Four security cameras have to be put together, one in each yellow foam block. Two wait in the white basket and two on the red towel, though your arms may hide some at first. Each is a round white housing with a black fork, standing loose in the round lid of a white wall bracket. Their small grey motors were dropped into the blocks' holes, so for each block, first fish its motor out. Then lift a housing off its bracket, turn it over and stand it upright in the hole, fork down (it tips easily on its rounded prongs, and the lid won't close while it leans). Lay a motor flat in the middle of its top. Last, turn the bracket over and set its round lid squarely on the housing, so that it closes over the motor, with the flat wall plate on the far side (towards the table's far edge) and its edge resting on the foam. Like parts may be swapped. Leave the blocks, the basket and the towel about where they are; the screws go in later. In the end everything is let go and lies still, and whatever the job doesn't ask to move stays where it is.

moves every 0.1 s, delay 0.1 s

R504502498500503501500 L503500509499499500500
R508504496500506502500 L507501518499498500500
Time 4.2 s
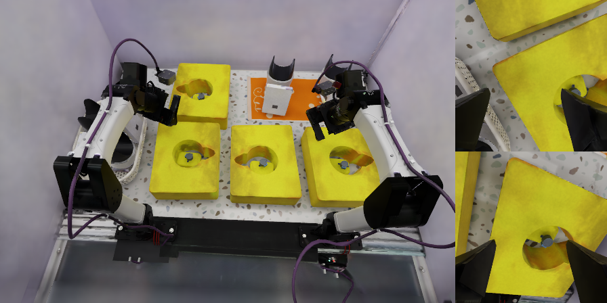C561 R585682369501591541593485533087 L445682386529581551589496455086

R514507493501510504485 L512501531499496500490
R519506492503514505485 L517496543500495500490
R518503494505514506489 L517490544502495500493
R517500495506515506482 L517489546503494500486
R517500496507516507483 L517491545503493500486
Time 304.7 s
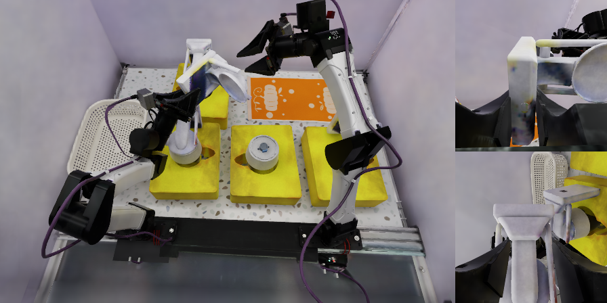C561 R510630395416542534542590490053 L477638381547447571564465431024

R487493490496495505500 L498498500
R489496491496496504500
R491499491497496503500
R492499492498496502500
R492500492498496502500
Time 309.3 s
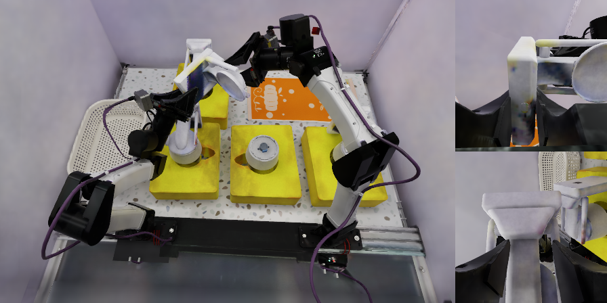C561 R500631388416539537537592486053 L475637381545445570565466432024

R490498480499493501500 L500502502
R490498480499493501500 L500502502
R490498480499493501500 L500502502
R490498480499493501500 L500502502
R490498480499493501500 L500502502
R490498480499493501500 L500502502
R490498480499493501500 L500502502
R500500500500500500500 L500500500500500500490
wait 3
R502500501500500500500
R505500504500501500500
R506500505
R506497502
R506494499500500501500
R507492497
R507490496500499501500
R507491496
R507491496
R507490496
R507490496
R507490496
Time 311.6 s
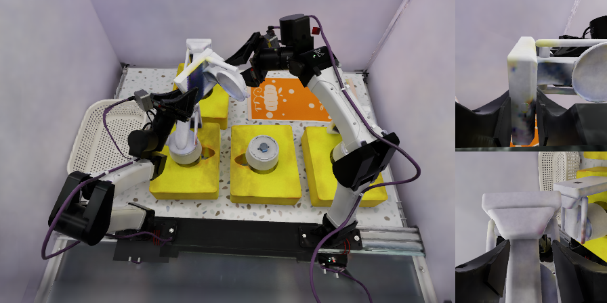C561 R500631388416540537537592486053 L476637381545445570564466431024

R506490497
R505490498
R504490499503499502500
R502492500503499502500 L498500501
R502494501503500501500 L498500501
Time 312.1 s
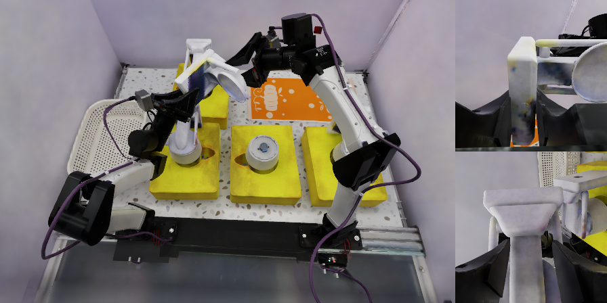C561 R501631386415540535537592484053 L476637380547445569564467431024

R502494501503501501500 L498500501
R502497506503503500500 L498498500
R502501509502504499500 L497495499
R501504511501504499500 L497496499
R501504510501504499500 L498496499
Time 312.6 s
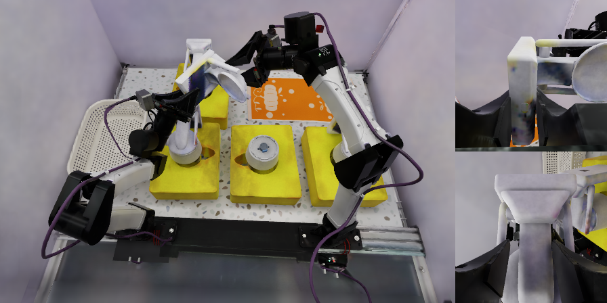C561 R501628384413538532535593487053 L476638381547446570564465431024

R500504509501504499500 L498496499
R500504508501503499500 L498496499
R500504506 L499497498
R500505504 L499497498
R499505502 L500497498
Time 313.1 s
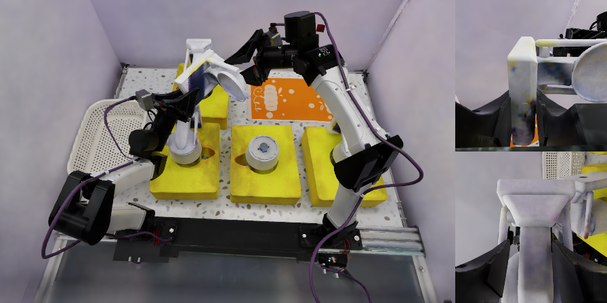C561 R501628386414537536536593488053 L476638381546446571564465432024

R499505501 L499497498
R499505500 L500497498
R499505500 L500497498
R499505500 L501497498
R500505500 L500498499
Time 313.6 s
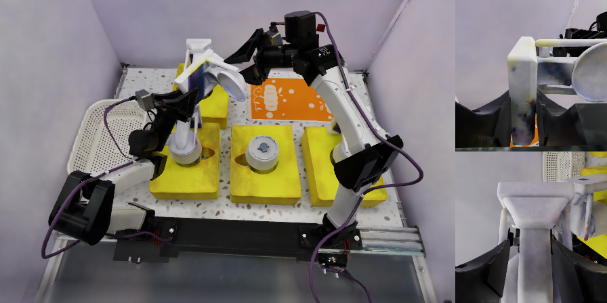C561 R501627386414537536535593489053 L476637381546446570564466432024

R500505500
R500505500
R499505500
R500504500
R500503500
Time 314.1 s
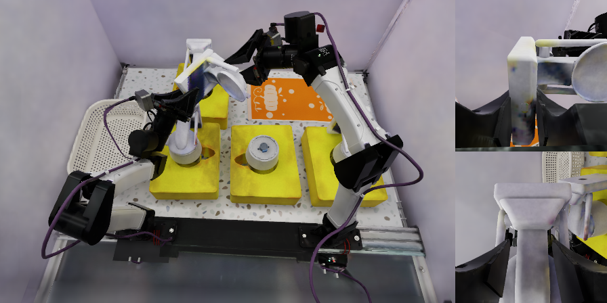C561 R501628386415537536536593489053 L476637381546445570564466431024

R500503500
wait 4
R496503497499499500500
R492504494498497499500
R492503495
R491502494499497500500
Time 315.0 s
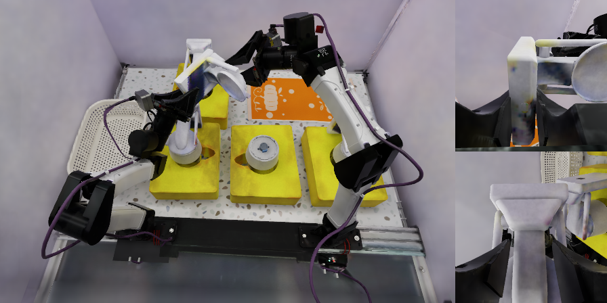C561 R501629386415538535536592487053 L476637381546445570564466431024

R490500493500497500500
R490497492501497501500
R489497491501497501500
R490498492500497500500
R490499493500497500500
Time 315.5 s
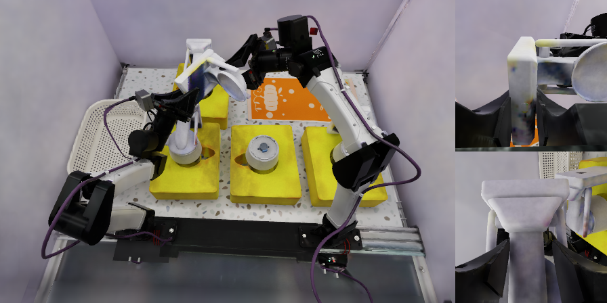C561 R498631384414540532537592487053 L476637381546445570564466431024

R493499496
R494498497
R495498497
R495498497
R495498497
R495498497
R495498497
R497498498
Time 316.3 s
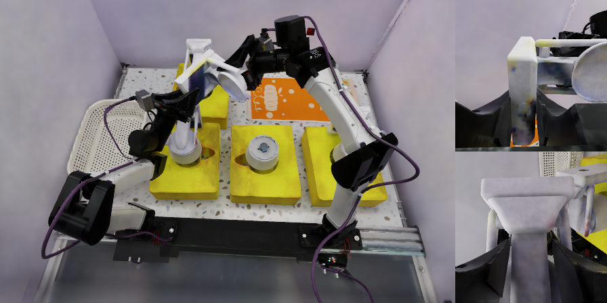C561 R496631383414540531537592487053 L476637381547445570564467431024

R498498497
R498499497
R499499497
R499499497
R499499497
R499499497
R499500498
R499500498
R499500498
R499500498
R499500498
R499500498
hold
R499500498
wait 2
R500500498500499500460
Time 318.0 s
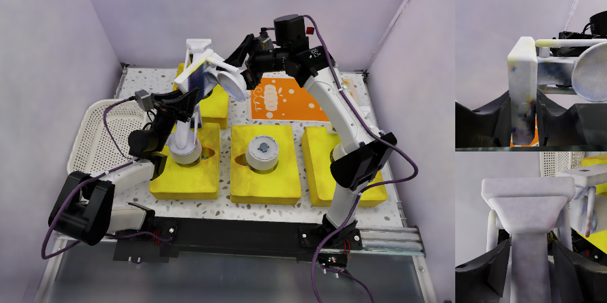C561 R496631384414539531537592487053 L476637381546445570564467431024

R500500498500499500460
R502500501501500501460
R503500502501500501461
R503500502501500501461
R503500502501500501461
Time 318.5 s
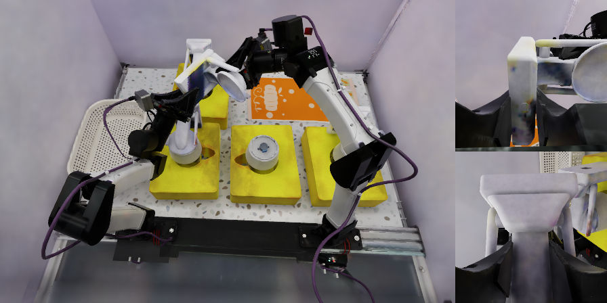C561 R495631383413540530538592487041 L476637381546445570564466431024

R502500502
R502500501
R503499501
R502499500
R502499500
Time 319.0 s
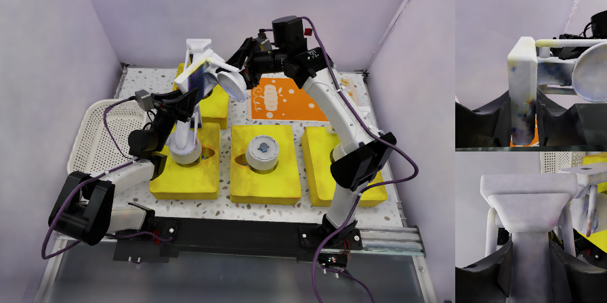C561 R495631383413539530537592487041 L476637381546445570565467431024

R502499500
R502498500
R502499500
R502498500
R502498500
R502499500
R502499500
R501499500
L500499499500500499525
L500499499500500499525
L500499500500500499523
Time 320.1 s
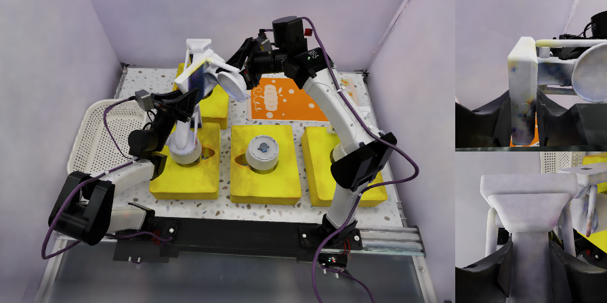C561 R495632382413539530537592488041 L476637381545445570564466431035

R500495502 L502503500
R500492503 L504506501499501504500
R499492503 L504507501499501504500
R499492503 L504507501499501504500
R499492503 L498511494498500504500
R500493503 L492514487498500503500
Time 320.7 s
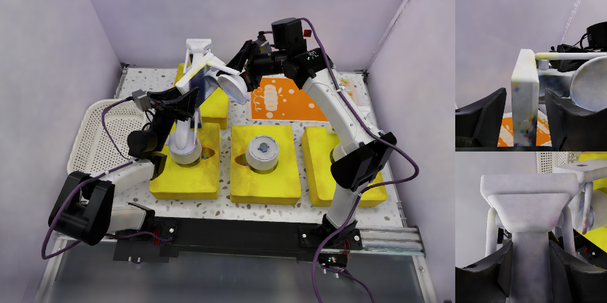C561 R496633382413541529539591487041 L475635381544443569563465431048

R504491508 L484520477498500503500
R509490513 L478528470497500503500
R513489517 L479530471496501502500
R516495521 L483525472495502500500
R517509522498501496490 L492518477492504498500
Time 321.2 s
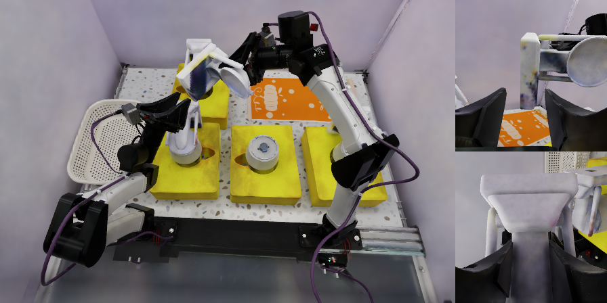C561 R498625384412536532535593492041 L468637372544442568565468431048

R517521521497501492490 L497515482489505497500
R518529514500504487490 L504513488485506495500
R519530507505506484490 L509517494479506495500
R520532500509509480490 L514519498474507494500
R522531495513511477490 L517515499472507493500
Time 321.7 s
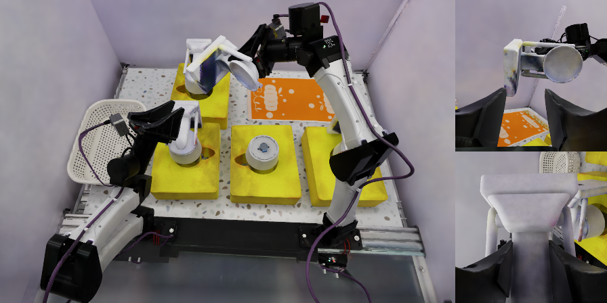C561 R504627389416540537541591494041 L467633361545441567559463428048

R523526490516512476490 L518514500470506493500
R521523487518512476490 L518520500467505493500
R520525488519512475490 L519532500464505494500
R520528494519513475490 L518539499463504495500
R520530500520514475490 L518543499464503496500
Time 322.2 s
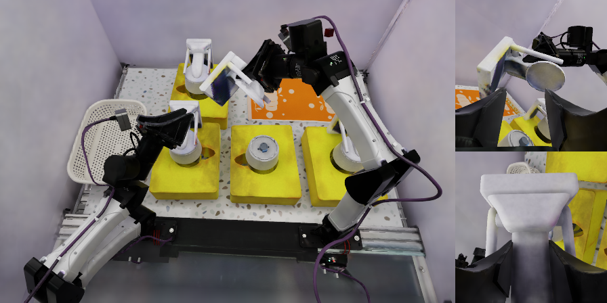C561 R511634381433552553562579502041 L475632354550455574545440433048

R520531502521514474490 L518543497465502496500
R521530503521515474490 L517541494466502496500
R522526503522515475490 L516538492467501496500
R524524503522515475490 L515536489468500496500
R526523503523515475490 L515537487469500496500
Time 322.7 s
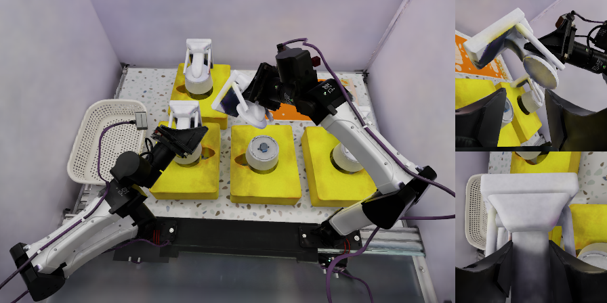C561 R515645375454556569581558508041 L484643348557483580536418456048

R527522503522516474490 L515542488470499496500
R528523503522516474490 L515547491472497497500
R528524503521517474490 L513550495476496497500
R529526503521517474490 L512550497480495497500
R527525504517515475490 L510551501484494497500
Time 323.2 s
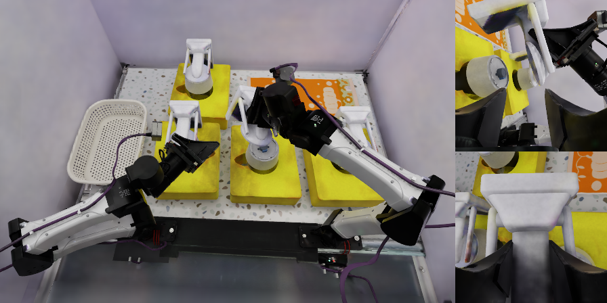C561 R521654370475549583594532509041 L492653341561504579530406482048

R524522506514514478490 L510554502486494498500
R521517508511512482490 L509546502490495498500
R518517508507510484490 L507534502493495497500
R515519507504508486490 L505525502495496496500
R512519507502507487490 L503521502497496496500
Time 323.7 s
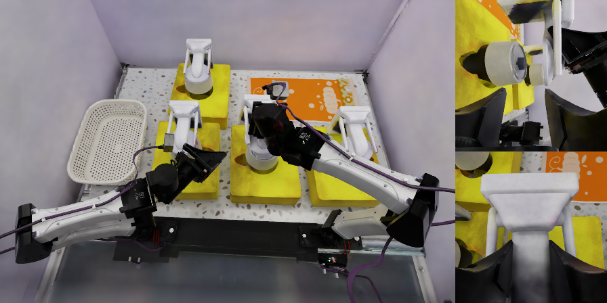C561 R525661369489543590599514505041 L496668340559515580530405496048

R510520506501506488490 L502519502497497497500
R509522506500505488490 L500516502498497499500
R508525506499505487490 L499513502
R508527506499505487490 L498512502
R508528506498505487490 L498513501
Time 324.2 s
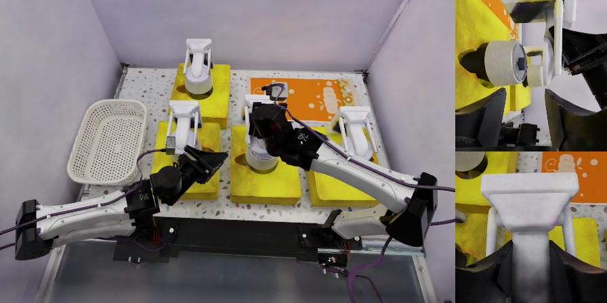C561 R526662370492542590599511504041 L497669340558515580526404499048

R508527506499505487490 L498514501
R509523505499505488490 L499513501
R510521505500505489490 L499510501
R510518504500505489490 L500504500
R510518504500505489490
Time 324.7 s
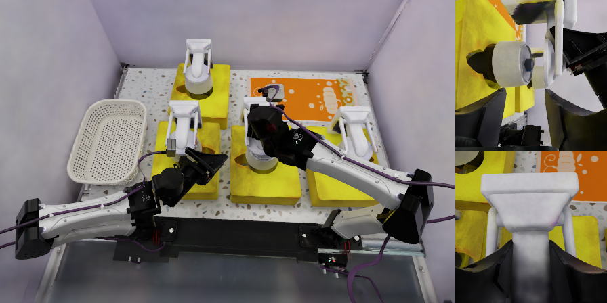C561 R525665370493544590600509504041 L497673341556517581528404500048

R510517504500505489490
R510517504500505489490
R510515503500505491490
R508510502500504493490
R506502501501502496490
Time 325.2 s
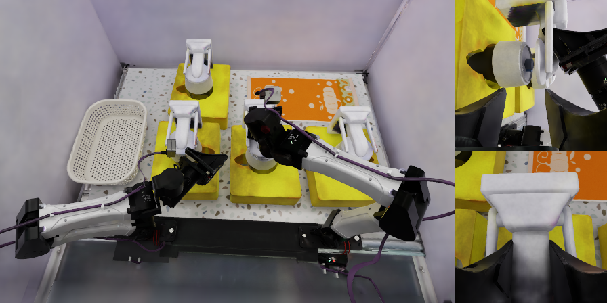C561 R527669371498545589600502501041 L497673340556516581528404500048

R503499500
R502499499
hold
hold
hold
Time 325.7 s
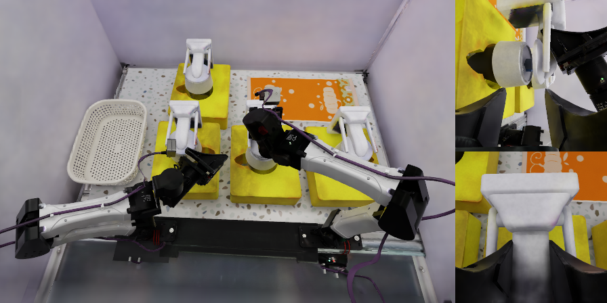C561 R528669371501544590600499500041 L497673340556516581527404500048

R501501499500500502490
R503503499
R504504499501501503490
R504501500502501505490
R504496500504501506490
R504493501504501507490
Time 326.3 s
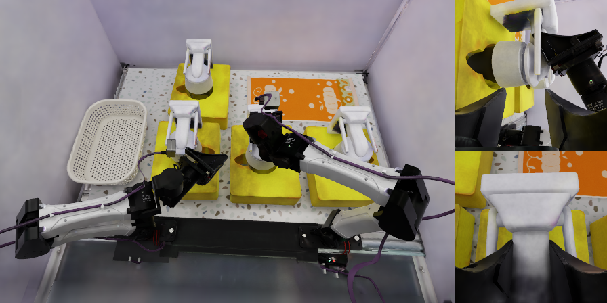C561 R530674370502546589600496500041 L497673340556516581527404500048

R502492502504501507490
R501493503504501506490
R499494503503501505490
R500495503502501504490
R500493503502501504490
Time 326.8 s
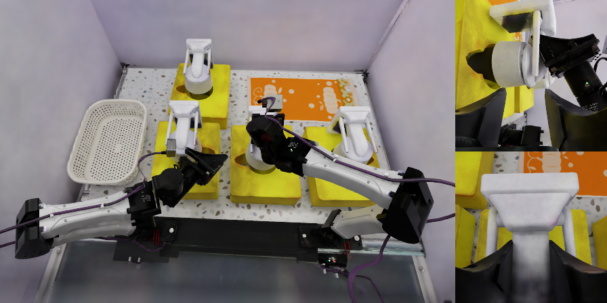C561 R530675370501544590600499500041 L497673340556516581527404500048

R500493503502501504490
R500493503502501504490
R501494502502501504490
R501494502502501503490
R500495501
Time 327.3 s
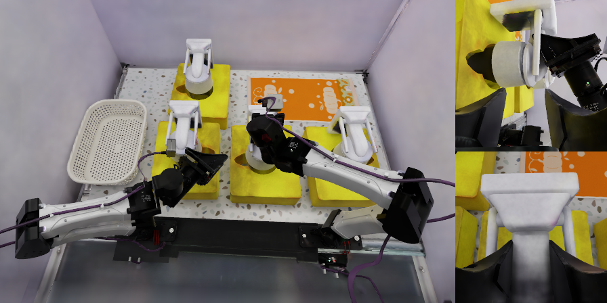C561 R530674370500543590600501499041 L497673340556516581527404500048

R500496501
R500498501
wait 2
R501499502
R502499503
R501499503
R501500502
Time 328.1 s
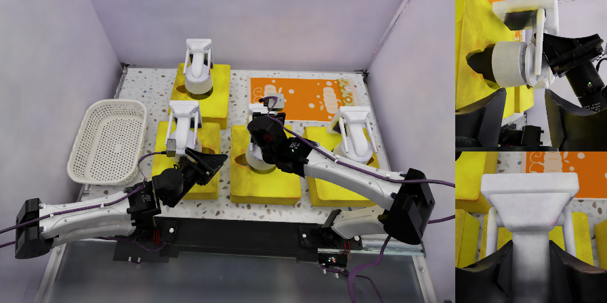C561 R530673371500542591600502499041 L497673340556516581527404500048

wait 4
R500502501
R499504501499499499490
R499505501
R498507500498499498490
R497509500497499497490
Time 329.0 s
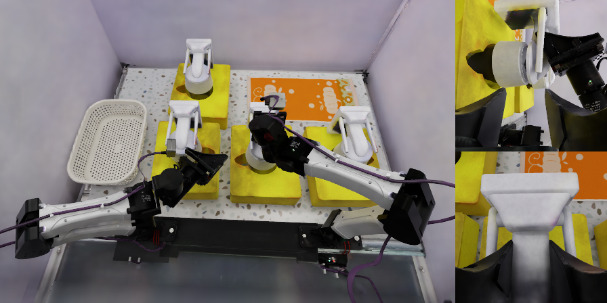C561 R531673371501541591600503498041 L497673340556516581527404500048

R497511500497499497490
R497512500497499496490
R496514500496499496490
R496515500496499496490
R496515500496499496490
R497513500497499496490
R497511500497499497490
R497510500497499497490
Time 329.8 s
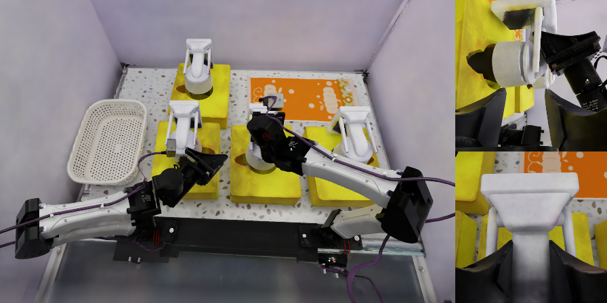C561 R530674372501542591600501498041 L497673340556516581528404500048

R497510500497499497490
R497510500497499497490
R498509499497499497490
R498505499
R499502499
R499502499
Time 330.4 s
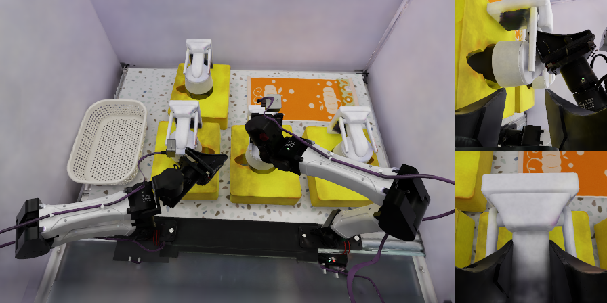C561 R530676372502543590600499498041 L497673340556516581528404500048

R499501499
R499501499
R499501499
R499501499
R499501498
hold
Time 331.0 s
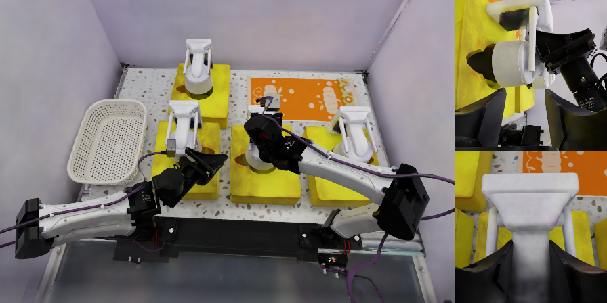C561 R530676372502544590600499498041 L497673340556516581528404500048

R500501498
R500501499
R500501499500499500514
R500501499500499500508
R500501499500499500507
R500503499
R500503499
R501503499
